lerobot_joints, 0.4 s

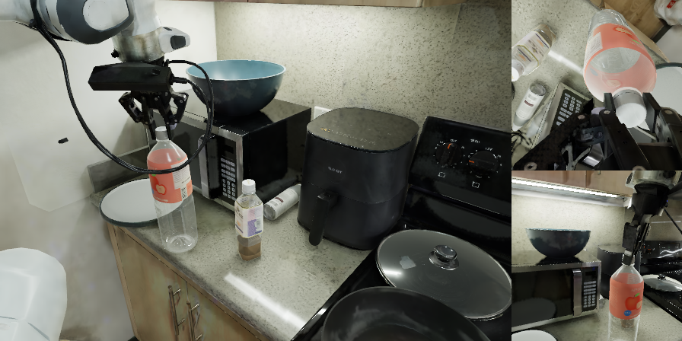R joints -37 -45 52 -128 40 107 -30, 414 247 346, 19 8 -98, -52 85 -3, 32. Camera -13 -332 618, 70 54 -46, 61 -79 0
{"j1.pos": -37.1, "j2.pos": -45.3, "j3.pos": 52.1, "j4.pos": -128.4, "j5.pos": 39.6, "j6.pos": 106.5, "j7.pos": -30.3, "grip.pos": 36}

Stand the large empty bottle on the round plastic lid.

{"j1.pos": -42.8, "j2.pos": -38.2, "j3.pos": 61.3, "j4.pos": -118.3, "j5.pos": 39.1, "j6.pos": 107.4, "j7.pos": -26.9, "grip.pos": 0}
